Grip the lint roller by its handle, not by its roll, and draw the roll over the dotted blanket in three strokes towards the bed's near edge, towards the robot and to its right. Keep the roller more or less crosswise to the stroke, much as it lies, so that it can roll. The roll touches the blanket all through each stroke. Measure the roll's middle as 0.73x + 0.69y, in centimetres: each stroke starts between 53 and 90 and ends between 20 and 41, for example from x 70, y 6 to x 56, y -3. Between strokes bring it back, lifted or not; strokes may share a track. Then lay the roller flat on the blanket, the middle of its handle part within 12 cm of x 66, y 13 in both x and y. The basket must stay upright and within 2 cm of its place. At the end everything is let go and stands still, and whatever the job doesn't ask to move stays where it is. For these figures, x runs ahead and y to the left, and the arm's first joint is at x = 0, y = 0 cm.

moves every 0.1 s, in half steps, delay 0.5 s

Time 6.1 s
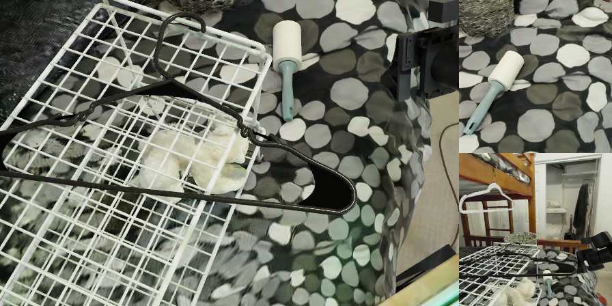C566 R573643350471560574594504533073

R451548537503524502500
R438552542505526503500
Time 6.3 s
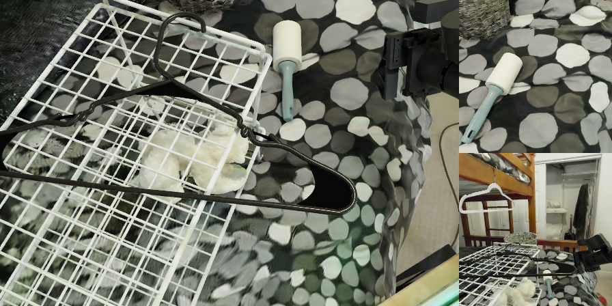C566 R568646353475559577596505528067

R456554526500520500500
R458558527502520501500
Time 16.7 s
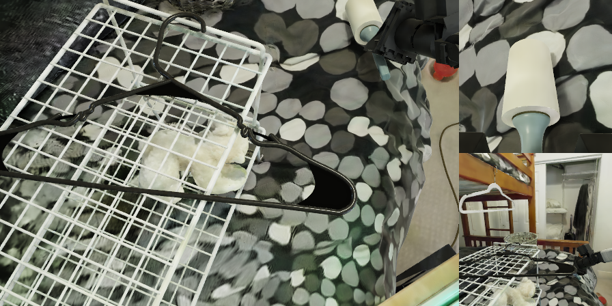C566 R576672387479567572591540489019

R467512495502490501490
R432506500505490503490
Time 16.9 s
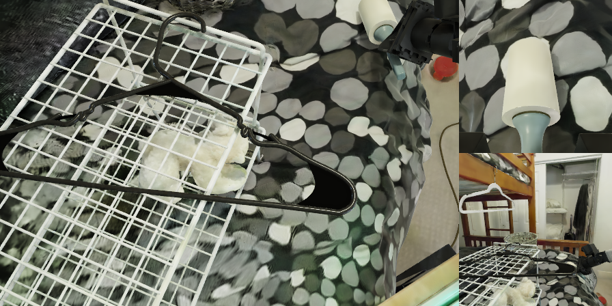C566 R583672387480567572591540489019

R410504502505492503490
R398502508505494503490
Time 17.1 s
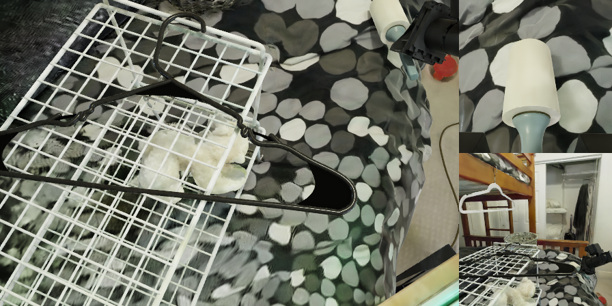C566 R588672386480567572591540489019

R422516512
R430538511496502502490
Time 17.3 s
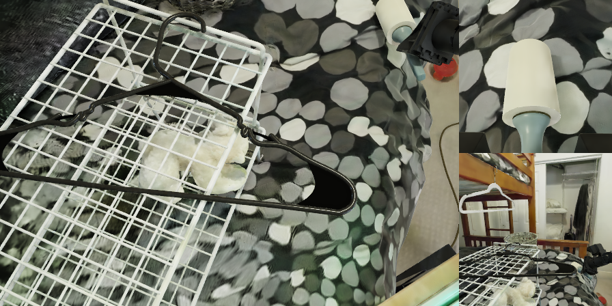C566 R590672387479566572591540490019

R428550507493504500490
R416552506493504500490
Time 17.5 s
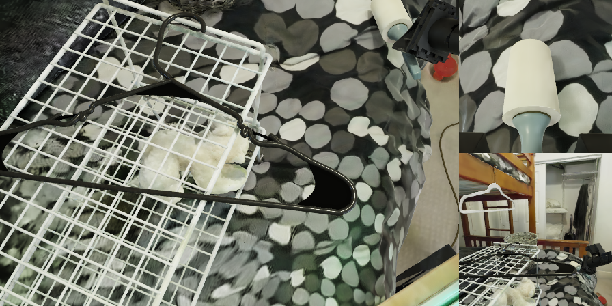C566 R586670387477564573591541493019

R428550500493502500490
R425550497491500499490
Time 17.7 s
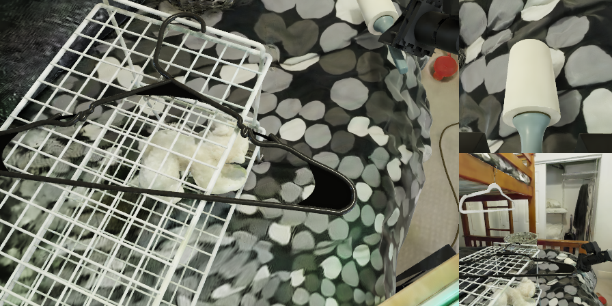C566 R577665388473560575590543498019

R425554500489502498490
R414554502489504498490
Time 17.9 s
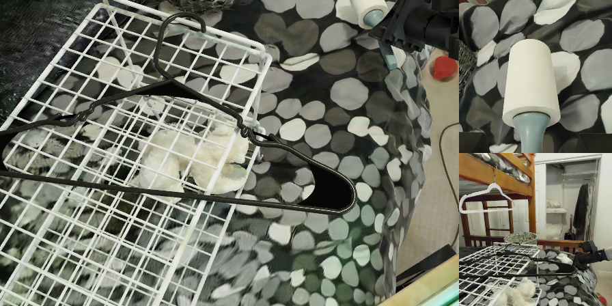C566 R573664389472558577590544499019

R433558496489502498490
R432564490488502497490
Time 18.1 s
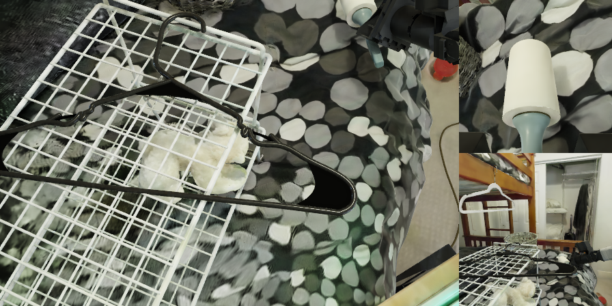C566 R566664390472557577589545499019

R427570490486502493490
R422574494484504492490
